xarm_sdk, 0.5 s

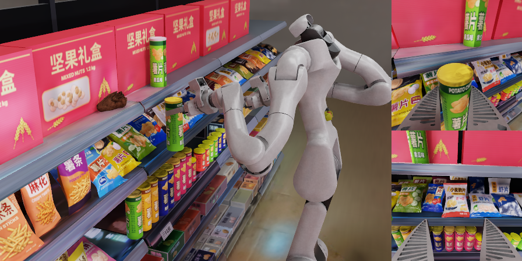R 363 -261 164, 94 -1 -34, 0 -100 3, 119. L 473 43 216, 82 -40 -40, -44 -90 1, 68. Camera -270 1664 785, 35 -87 -34, -93 -38 0
right.set_servo_cartesian([363.0, -260.8, 163.7, 174.5, -70.0, 5.3])
right.set_gripper_position(841)
left.set_servo_cartesian([473.1, 42.8, 215.9, 178.5, -66.5, -24.5])
left.set_gripper_position(480)

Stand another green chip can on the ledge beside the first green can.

left.set_servo_cartesian([481.8, 16.7, 349.7, 180.9, -68.0, -37.5])
left.set_gripper_position(443)
